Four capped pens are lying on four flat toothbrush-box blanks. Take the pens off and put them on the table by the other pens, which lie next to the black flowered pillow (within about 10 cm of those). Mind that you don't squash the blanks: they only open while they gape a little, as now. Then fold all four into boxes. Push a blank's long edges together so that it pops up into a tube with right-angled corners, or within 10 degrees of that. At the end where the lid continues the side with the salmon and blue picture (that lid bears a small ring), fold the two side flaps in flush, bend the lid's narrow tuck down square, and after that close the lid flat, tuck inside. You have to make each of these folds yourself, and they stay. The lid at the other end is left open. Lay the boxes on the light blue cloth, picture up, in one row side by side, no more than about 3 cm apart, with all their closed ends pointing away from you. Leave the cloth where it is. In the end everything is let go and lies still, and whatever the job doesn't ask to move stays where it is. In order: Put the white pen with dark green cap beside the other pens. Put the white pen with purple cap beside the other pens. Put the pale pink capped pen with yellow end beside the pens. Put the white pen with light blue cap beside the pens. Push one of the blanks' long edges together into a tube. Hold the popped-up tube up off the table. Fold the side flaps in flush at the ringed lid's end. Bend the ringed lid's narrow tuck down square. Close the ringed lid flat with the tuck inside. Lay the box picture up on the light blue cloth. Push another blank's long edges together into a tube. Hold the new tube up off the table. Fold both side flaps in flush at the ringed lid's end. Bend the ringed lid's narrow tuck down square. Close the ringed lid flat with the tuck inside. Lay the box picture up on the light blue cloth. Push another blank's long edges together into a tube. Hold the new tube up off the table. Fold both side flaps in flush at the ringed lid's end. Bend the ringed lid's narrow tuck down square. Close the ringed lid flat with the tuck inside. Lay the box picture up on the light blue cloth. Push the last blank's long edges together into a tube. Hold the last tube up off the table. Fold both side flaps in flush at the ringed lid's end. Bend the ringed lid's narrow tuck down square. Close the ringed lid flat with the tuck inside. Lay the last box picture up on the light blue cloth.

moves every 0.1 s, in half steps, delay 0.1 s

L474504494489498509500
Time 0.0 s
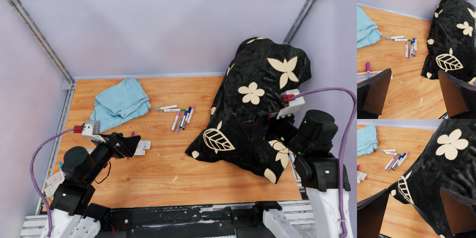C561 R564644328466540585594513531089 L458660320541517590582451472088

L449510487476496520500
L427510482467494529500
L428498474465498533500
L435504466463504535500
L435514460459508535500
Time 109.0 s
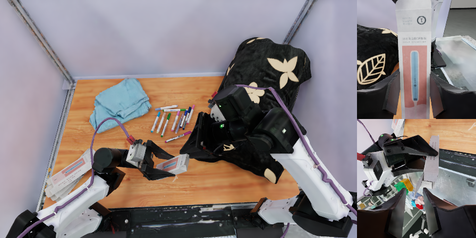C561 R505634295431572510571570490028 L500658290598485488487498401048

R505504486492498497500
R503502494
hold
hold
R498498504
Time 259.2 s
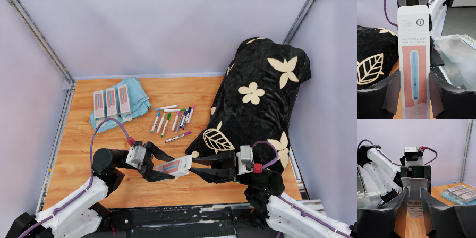C561 R510640288412455512512503599019 L499658289598486486485498401048

R496506500500500500494
R496508502
R496508502
R496508500
R498506498
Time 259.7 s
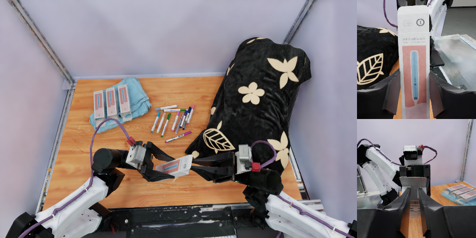C561 R509641289411455512512504599013 L499658289598486486485498401048

R498506498
R498504498
R500504498
R500504498
R500504498
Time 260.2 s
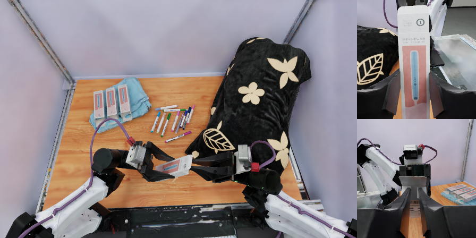C561 R509641289411455512512504599013 L499658289598486486485498401048

hold
hold
hold
R502498504
hold
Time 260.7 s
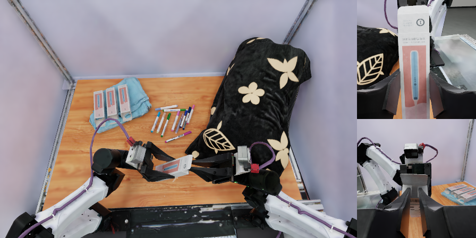C561 R509642288411455512512503599013 L499658289598486486485498401048

hold
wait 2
R504492498502502500500
R508486497
R512482497494504497500
R516480497487502493500
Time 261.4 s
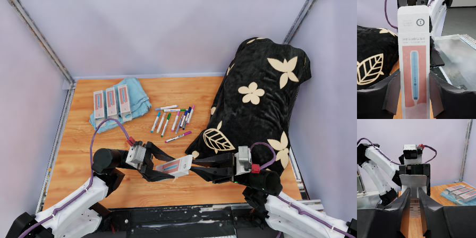C561 R509641288412455513513503599013 L499658289598486486485498401048

R516476501458506480505
R514474505430508470505
R511480509403510457510
R509506513384510448506
R498542520371512438509
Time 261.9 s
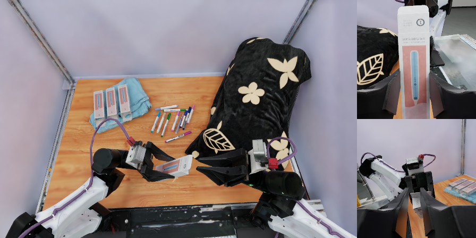C561 R514627286410463524517522596021 L499658289598486486485498401048

R496564518365512434505
R497568512365512436507
R502564504369512438500
R505554494373512443507
R509540487374514445505
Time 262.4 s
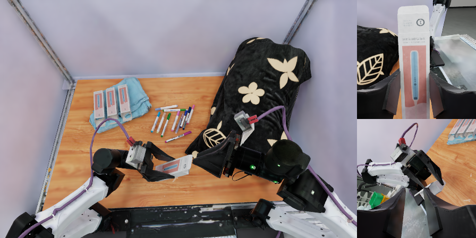C561 R511628291409517538538570560031 L499658289598486486486498401048

R514530479384512452506
R517524469391510458500
R519522462407506466500
R520508454418504475500
R518498455437502482500
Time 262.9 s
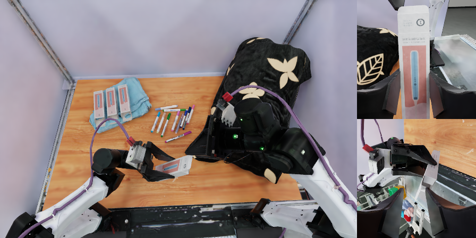C561 R510633295424561523564577509037 L499658289598486486486498401048

R516494459449502487500
R509498465464500495500
R503498470474500500500
R494500475482498502500
R488504479486498505500
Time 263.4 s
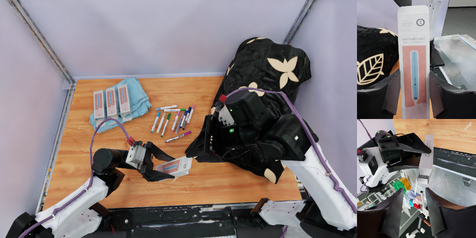C561 R510634293430570512570571492037 L499658289598486486486498401048

R485508483488498505500
R481508484490498505500
R483496486493498507500
R487490489495498508500
R493488489495500508491
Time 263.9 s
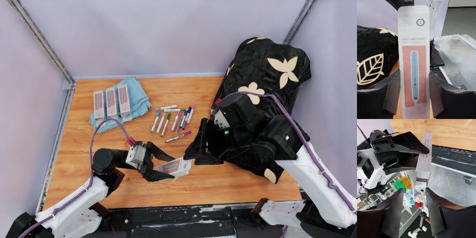C561 R508638292431572509571570489037 L499658289598486486486498401048

R495488490495500508491
R495490490493500505493
R497488488495498506500
R497486488495498506500
R499486490495498506500
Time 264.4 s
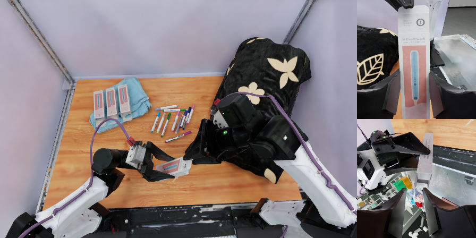C561 R508638292431571509571570489029 L499658289598486486486498401048

R499486490495498506500
R499488490497498506500
R501488494
R500490496
R500494498
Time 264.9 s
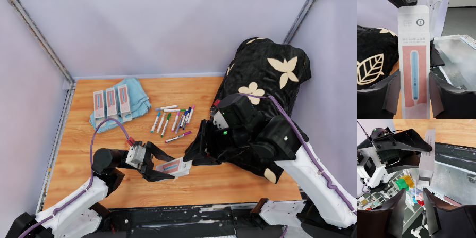C561 R507637291429570507569571487029 L499658289598486486486498401048

R500496500
hold
hold
R500498502502500500471
R500498502502500500472
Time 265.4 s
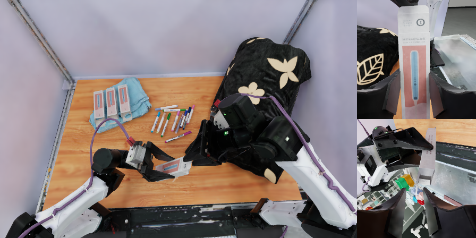C561 R507637291429570507569571488023 L499658289598486486486498401048

R500498502502500500483
hold
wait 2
R498496502504500504499
R494490501505500510499
R494490503506500521499
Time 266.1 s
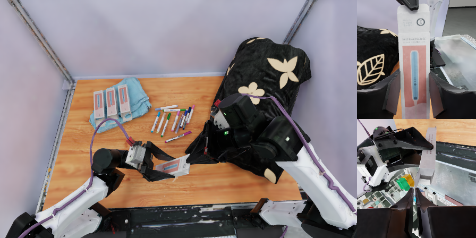C561 R507636291428569507568572487002 L499657289598485486486499401048

R494490503505500531499 L500504498
R496494502505500539499 L500508498
R494492501504498545499 L500508498494502501490
R490490501506498551499 L500508498
R486488503505496553499 L500508498
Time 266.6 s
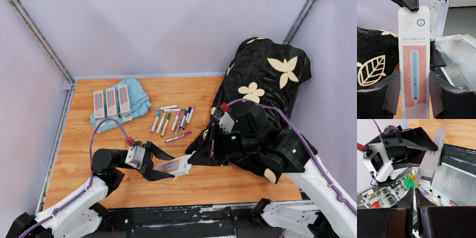C561 R508636290418556511555583489002 L499657289598485486486500401048

R484486503507496553499 L500508498
R484484505507496553499 L500506500
R484482505507496553499 L500506500
R486482505507496553499 L500506500
R486484503509494553499 L500504498
